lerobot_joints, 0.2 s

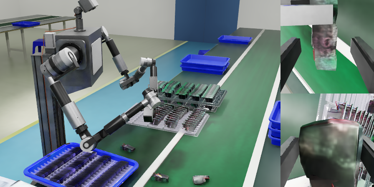R joints 124 -73 -105 -96 71 102 -142, 409 -126 146, -1 72 -70, 1 70 72, 46. L joints -118 -96 148 -105 -34 80 107, 432 -93 171, 8 -69 -72, 0 72 -69, 41. Camera 528 -1777 873, -10 93 -34, 99 10 0
{"right_j1.pos": 124.1, "right_j2.pos": -73.4, "right_j3.pos": -104.8, "right_j4.pos": -95.9, "right_j5.pos": 70.6, "right_j6.pos": 101.6, "right_j7.pos": -142.4, "right_grip.pos": 56, "left_j1.pos": -117.6, "left_j2.pos": -96.0, "left_j3.pos": 147.7, "left_j4.pos": -105.0, "left_j5.pos": -34.2, "left_j6.pos": 79.9, "left_j7.pos": 106.9, "left_grip.pos": 50}

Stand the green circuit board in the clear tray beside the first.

{"right_j1.pos": 124.1, "right_j2.pos": -73.4, "right_j3.pos": -104.8, "right_j4.pos": -95.9, "right_j5.pos": 70.6, "right_j6.pos": 101.6, "right_j7.pos": -142.4, "right_grip.pos": 42, "left_j1.pos": -116.7, "left_j2.pos": -97.2, "left_j3.pos": 147.9, "left_j4.pos": -103.1, "left_j5.pos": -33.1, "left_j6.pos": 78.7, "left_j7.pos": 107.6, "left_grip.pos": 50}
